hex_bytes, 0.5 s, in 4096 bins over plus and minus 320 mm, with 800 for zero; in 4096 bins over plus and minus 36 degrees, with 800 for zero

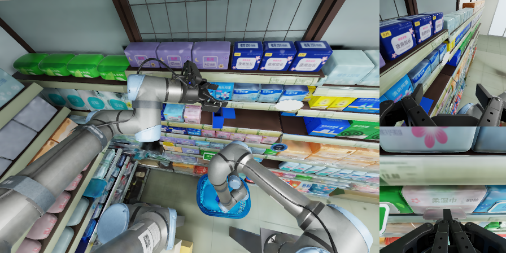R 239 1193 424, 15 65 75, 98 0 -19, 0. L 84 383 384, 89 41 23, 25 0 -97, 87. Camera 765, -8 83 55, 100 10 0

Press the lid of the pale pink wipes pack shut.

808812886800800800FFA800800800800800800000
